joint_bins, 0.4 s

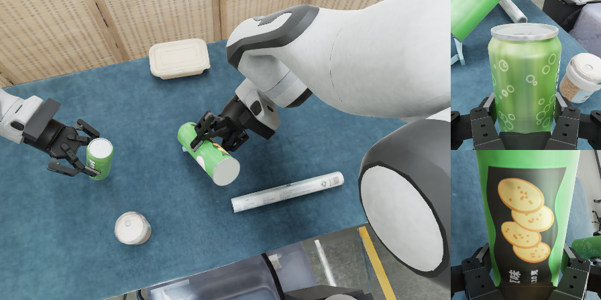R joints 12 23 -3 -123 57 108 104, 449 -3 123, -37 74 -57, 13 64 75, 63. L joints 48 33 -33 -111 -19 99 87, 468 254 126, -41 -69 -59, -90 41 15, 53. Camera 165 -6 776, 39 -6 -92, -18 -98 -1

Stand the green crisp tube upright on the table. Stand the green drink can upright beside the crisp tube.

128 127 133 121 156 129 158 69 131 161 133 155 141 86 151 40
